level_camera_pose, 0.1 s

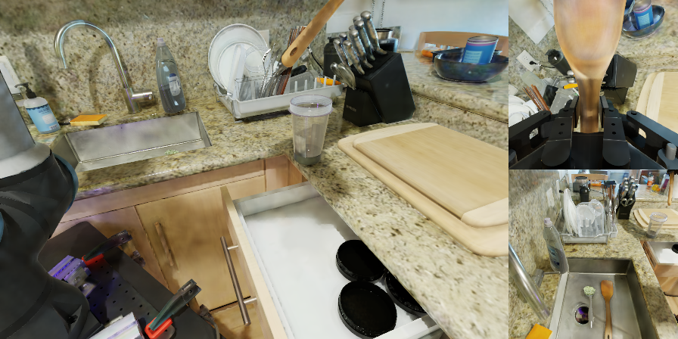R 188 -25 598, 42 51 75, 61 45 -65, 23. Camera 509, -3 54 84, 100 6 0
R547494399542551575561545435023

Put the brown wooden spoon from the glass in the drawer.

R547518386539571559519556420000
